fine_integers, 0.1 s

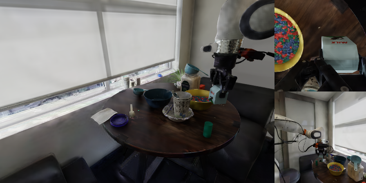R 456 13 148, 0 0 -100, -73 69 0, 51. Camera 307 623 401, 68 -62 -39, -69 -72 -6
45603,1265,14766,-12393,28830,25,5148

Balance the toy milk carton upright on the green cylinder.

45416,9160,13990,-11280,29366,-35,1173
